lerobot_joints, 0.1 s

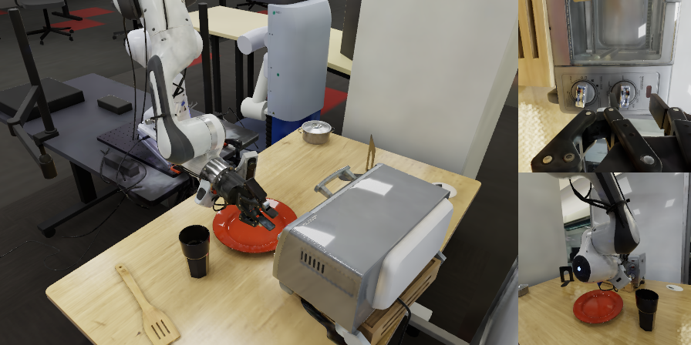R joints -47 36 16 -117 149 129 -83, 661 -310 189, 97 -13 -20, 19 -4 98, 42. Camera 1080 -918 808, -50 67 -55, 80 59 -1
{"j1.pos": -47.3, "j2.pos": 36.4, "j3.pos": 16.2, "j4.pos": -117.4, "j5.pos": 148.5, "j6.pos": 128.8, "j7.pos": -83.5, "grip.pos": 47}

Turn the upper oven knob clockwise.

{"j1.pos": -48.3, "j2.pos": 38.9, "j3.pos": 16.9, "j4.pos": -115.6, "j5.pos": 149.5, "j6.pos": 127.8, "j7.pos": -86.1, "grip.pos": 47}
